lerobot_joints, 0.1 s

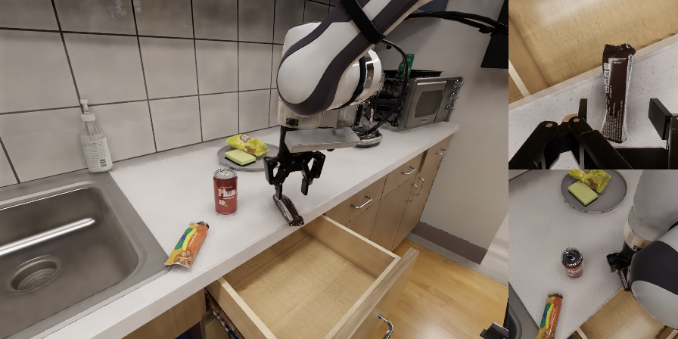R joints -3 22 -2 -114 0 137 19, 612 -49 249, 1 -2 -100, 42 91 -1, 62. Camera 301 363 545, 66 -62 -42, -67 -74 2
{"j1.pos": -2.8, "j2.pos": 22.4, "j3.pos": -1.5, "j4.pos": -113.7, "j5.pos": -0.4, "j6.pos": 137.0, "j7.pos": 18.6, "grip.pos": 71}

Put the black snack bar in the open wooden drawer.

{"j1.pos": -3.3, "j2.pos": 24.8, "j3.pos": -1.5, "j4.pos": -110.6, "j5.pos": 0.9, "j6.pos": 135.2, "j7.pos": 19.3, "grip.pos": 71}
